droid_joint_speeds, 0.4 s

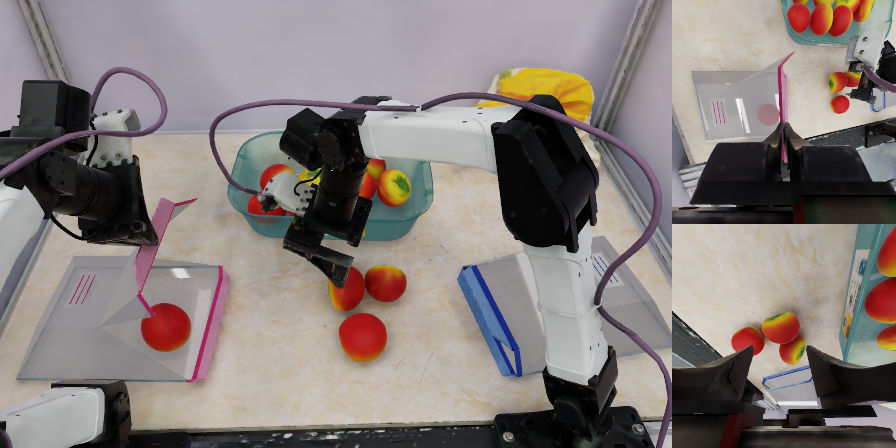R joints 48 114 95 -60 -4 -23, 264 -15 100, 6 19 -98, 95 -32 -1, 86. L joints -5 51 60 -59 13 -6, 209 246 223, 60 -27 -75, -13 -96 24, 4. Camera -332 30 750, 72 -4 -69, -6 -100 0

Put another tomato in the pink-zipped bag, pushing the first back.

[0.00, 0.01, 0.00, 0.00, 0.00, -0.01, 0.00, 0.00, 0.00, 0.00, 0.00, 0.00, 0.00, 1.00]
